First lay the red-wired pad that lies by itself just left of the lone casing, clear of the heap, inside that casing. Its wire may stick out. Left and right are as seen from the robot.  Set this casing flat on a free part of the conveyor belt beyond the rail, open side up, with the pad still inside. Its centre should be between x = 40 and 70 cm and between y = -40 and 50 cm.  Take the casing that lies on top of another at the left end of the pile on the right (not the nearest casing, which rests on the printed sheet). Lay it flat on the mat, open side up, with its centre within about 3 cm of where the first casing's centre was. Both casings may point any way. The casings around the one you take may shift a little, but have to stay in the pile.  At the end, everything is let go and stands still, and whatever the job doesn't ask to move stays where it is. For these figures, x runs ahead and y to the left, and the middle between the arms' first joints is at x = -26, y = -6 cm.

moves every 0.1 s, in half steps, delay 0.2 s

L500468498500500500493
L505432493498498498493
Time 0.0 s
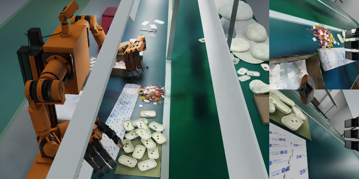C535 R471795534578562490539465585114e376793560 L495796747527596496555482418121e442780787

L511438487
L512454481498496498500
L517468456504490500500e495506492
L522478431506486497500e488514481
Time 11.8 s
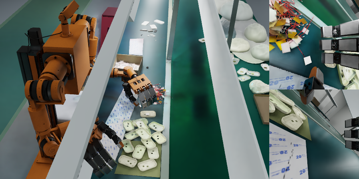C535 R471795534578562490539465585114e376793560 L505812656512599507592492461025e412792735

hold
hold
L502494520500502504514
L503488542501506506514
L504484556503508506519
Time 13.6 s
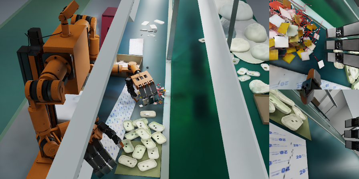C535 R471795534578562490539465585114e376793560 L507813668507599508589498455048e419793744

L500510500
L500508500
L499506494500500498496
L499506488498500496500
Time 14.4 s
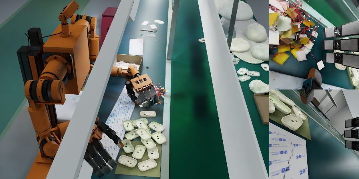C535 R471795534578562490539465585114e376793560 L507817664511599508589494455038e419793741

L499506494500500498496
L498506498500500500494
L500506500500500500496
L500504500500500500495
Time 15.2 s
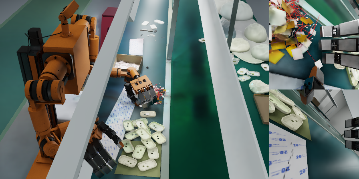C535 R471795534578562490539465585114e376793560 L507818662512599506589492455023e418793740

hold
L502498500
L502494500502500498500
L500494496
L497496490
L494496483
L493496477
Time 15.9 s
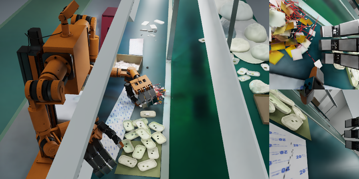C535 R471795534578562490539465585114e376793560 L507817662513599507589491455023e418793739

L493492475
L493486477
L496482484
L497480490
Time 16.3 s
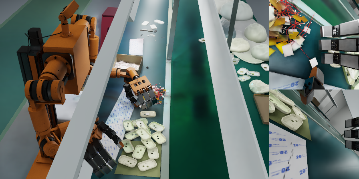C535 R471795534578562490539465585114e376793560 L506816657513599507589491455023e417792737

L500482496
L500486498
L500494500
hold
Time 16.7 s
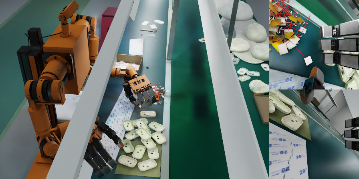C535 R471795534578562490539465585114e376793560 L505812655513599507589492455023e416792736

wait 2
L498500516502494504509
L493500531505486509509
L489500546508480513515
L488502556510476517517
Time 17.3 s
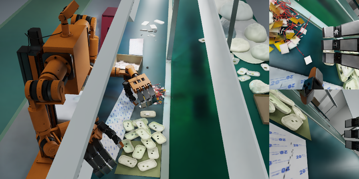C535 R471795534578562490539465585114e376793560 L504811657511599508590494457030e415792737

L488498554510478515515
L489502549508480513512
L495512529505488508500
L499520508
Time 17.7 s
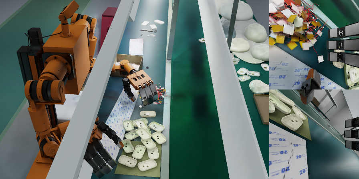C535 R471795534578562490539465585114e376793560 L501811669495599515596509474059e407793739

L500518500
L500518500
L497510488
L493502477
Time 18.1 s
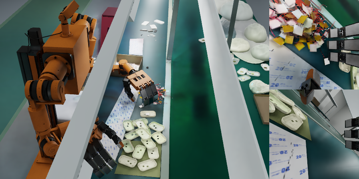C535 R471795534578562490539465585114e376793560 L502814670494599516597509477058e404792739

L493500473
L495500474
L496492484
L498484496
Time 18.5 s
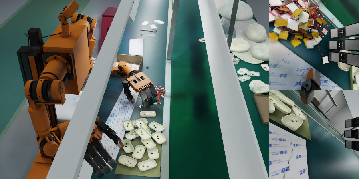C535 R471795534578562490539465585114e376793560 L501815666495598517597509477058e404792737

L508486497495500492500e502502516
L517492494490500487500e498502516
L517494494490500487500
L517492494490500485500
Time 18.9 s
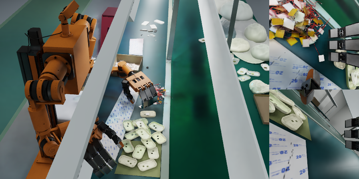C535 R471795534578562490539465585114e376793560 L502813664498599514597505476058e403792737

L509494495493500493500
hold
hold
hold
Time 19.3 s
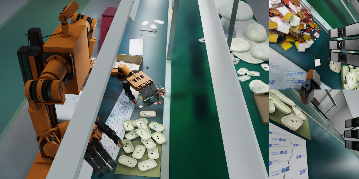C535 R471795534578562490539465585114e376793560 L505811663506599509597497476058e403792738

hold
L502504502500504500496
L506510503500508500500
L508510503500510500496
L511510505500510500494
L506512503
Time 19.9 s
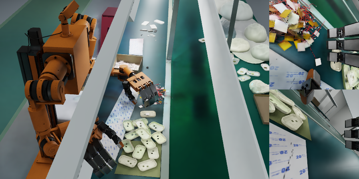C535 R471795534578562490539465585114e376793560 L505813663505600508596497472046e406792739

L502512502
L500510500
L498508500
L499506494498500498496
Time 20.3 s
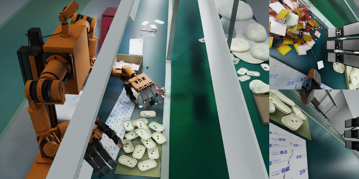C535 R471795534578562490539465585114e376793560 L506815664506599509595497469047e409793740

L501504490497500494500
L501504488497500494496
L501506488497500494495
L501506488497500494496
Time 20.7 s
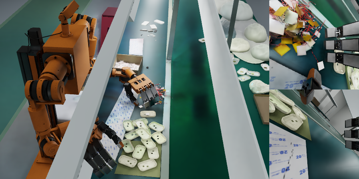C535 R471795534578562490539465585114e376793560 L507817663509599508595494470039e408793739

L501506488
L501506494
L500504498
L500504500500500498494
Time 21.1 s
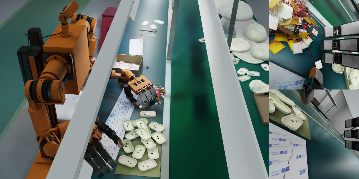C535 R471795534578562490539465585114e376793560 L507817661512599505595491469030e407792737

L500504500502500498493
L500500500
L502498500500498500500
L502498496500492500500
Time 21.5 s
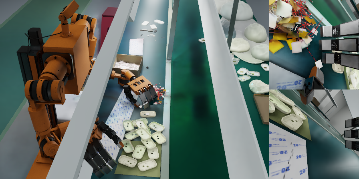C535 R471795534578562490539465585114e376793560 L507818660512599506595490469023e407792736

L501500492500488500500
L501502490500484500500e468494487
L503500490500480500500e462492486
L501500492500476500500
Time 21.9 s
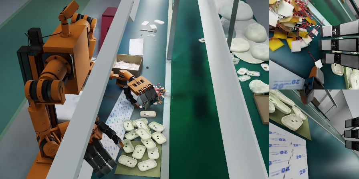C535 R471795534578562490539465585114e376793560 L507818659512599507597490477023e402791733

L501500490500474500500
L501502492500474502500
L499502494498476502500e462484486
L500500496498480500500e472492503
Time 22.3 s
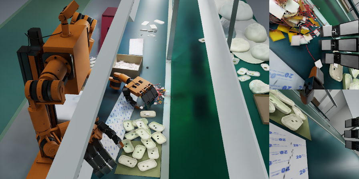C535 R471795534578562490539465585114e376793560 L508818657512599509599489493023e394788727

L498500498498484502500
L498500498498492502500
Le498502504
Le501504510
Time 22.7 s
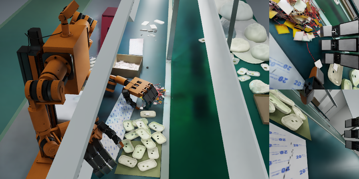C535 R471795534578562490539465585114e376793560 L508818657510599510599489507023e388785724

hold
hold
hold
L497498494500498500500
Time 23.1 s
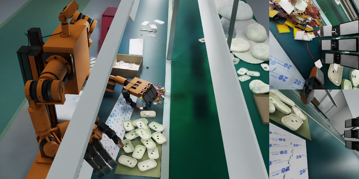C535 R471795534578562490539465585114e376793560 L508818657510599510599490507023e387785724

L497498490502496500500
L492500487500494500500e490498503
L492500485500492500500e489498505
L493502489
L495504492
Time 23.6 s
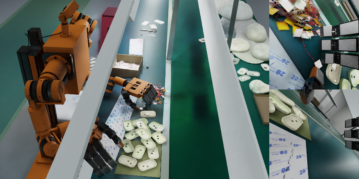C535 R471795534578562490539465585114e376793560 L507817654510599511599489511023e386784723

L498502496
Le501504510
Le501504512
hold
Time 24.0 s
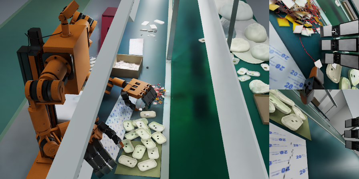C535 R471795534578562490539465585114e376793560 L507818653510599511599489512023e385783723

hold
hold
L500496500
L500494502498498500500
L500490502
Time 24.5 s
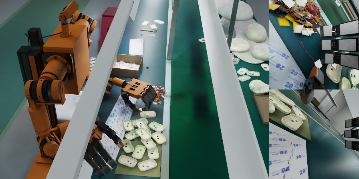C535 R471795534578562490539465585114e376793560 L506818653509599511599489512023e385784724

L498486500e507512529
L500482500e512516539
L502478496
L504478500
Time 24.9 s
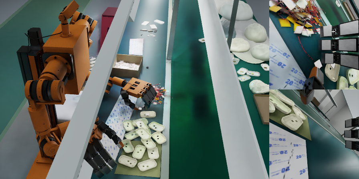C535 R471795534578562490539465585114e376793560 L506816653509599510599490513023e386785727

L504478500
L502488500
hold
hold
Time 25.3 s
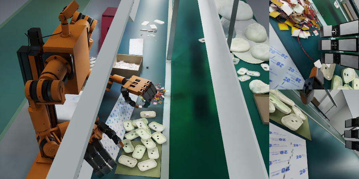C535 R471795534578562490539465585114e376793560 L507811653509599510599490513023e388786731

hold
L505500493502506500500
L511500487502514500500
L518500480502520500500
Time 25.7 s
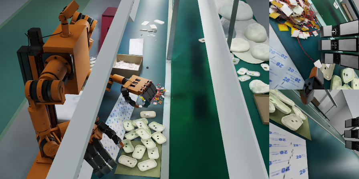C535 R471795534578562490539465585114e376793560 L507811653509599510599490512023e390787733

L524498477502524500500
L528494477502526500500
L528498477502526500500
L526498481504522498500
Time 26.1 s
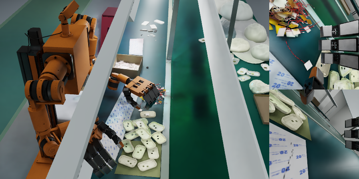C535 R471795534578562490539465585114e376793560 L509811648508599508600492496023e407792746

L520498482502522498500
L514502484500520498500
L512504485500520500500
L513506487500520500500
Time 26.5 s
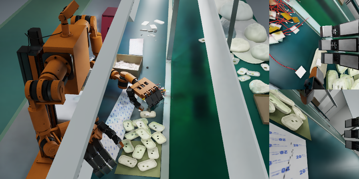C535 R471795534578562490539465585114e376793560 L514812643511599509597491479023e426791753

L513508489500518500500
L509506489500514500500
L507504491500510500500
L504500496
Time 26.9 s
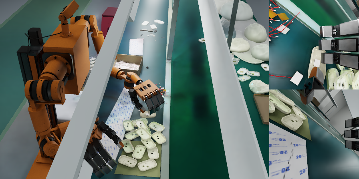C535 R471795534578562490539465585114e376793560 L516814641511599508593492465023e435789752

hold
hold
hold
hold
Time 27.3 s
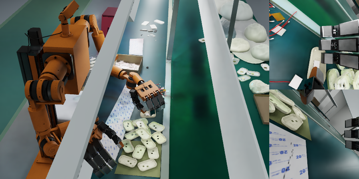C535 R471795534578562490539465585114e376793560 L517814640511599507593492463023e436789753

L495498511500492500505
L488494521500486502505
L481490530501478506508
L480490538501472506509
L478496541500470504507
L476496537500470504509
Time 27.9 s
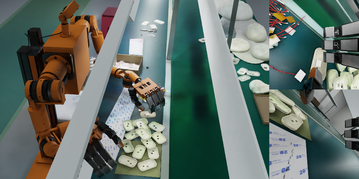C535 R471795534578562490539465585114e376793560 L514811646507599508597495478034e429790756

L473500529500468504507
L471502525500466500508
L466506522500466502506e332490384
L462504516498466502508e321454343
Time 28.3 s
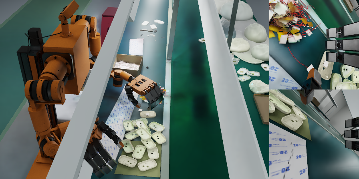C535 R471795534578562490539465585114e376793560 L510810652504599510600496499048e414791755

L467506514498472502500
L471504511493476507505e396428381
L482504504496488504500
hold
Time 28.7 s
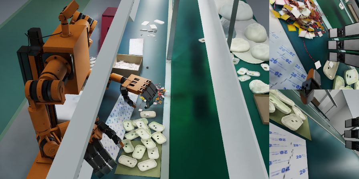C535 R471795534578562490539465585114e376793560 L503811656503599511598495520057e384784730

hold
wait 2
L502508496502500500491
L503518494502498500491
L502518496
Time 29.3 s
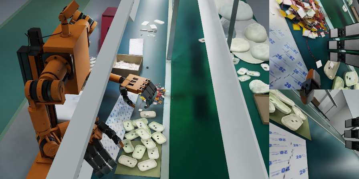C535 R471795534578562490539465585114e376793560 L502811656501599511597496524047e378779722

L500514498e503506510
L500514500e506512521
L500514500
L498510498
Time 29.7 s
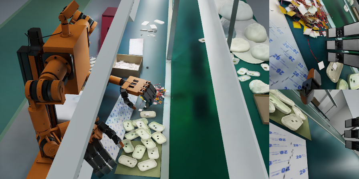C535 R471795534578562490539465585114e376793560 L503815656501599511597496525049e378779720

L498508498
L506506495500500496496e507506505
L509506493501500494500e508506503
L507506491500500496496
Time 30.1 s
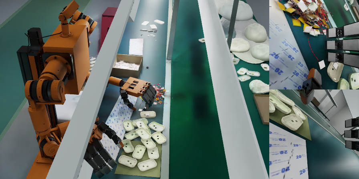C535 R471795534578562490539465585114e376793560 L503816655502599511597495525046e379779720

L509506491500500496495
L509506491501500494496
L509506491501500494495
L506506495500500498496e509508511
